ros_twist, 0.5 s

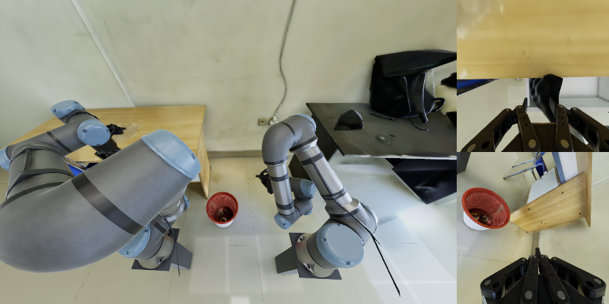R 400 -153 -197, 55 66 -50, 57 14 81, 0. L 306 555 32, 7 1 -100, 6 -100 -1, 54. Camera -111 -2 548, 70 5 -72, 4 -100 -3

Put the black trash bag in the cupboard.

right_twist: {linear: {x: 0.000, y: 0.000, z: 0.000}, angular: {x: 0.00, y: 0.00, z: 0.00}}
right_gripper: {position: 0.000}
left_twist: {linear: {x: -0.001, y: 0.001, z: 0.026}, angular: {x: 0.00, y: 0.00, z: 0.00}}
left_gripper: {position: 0.053}
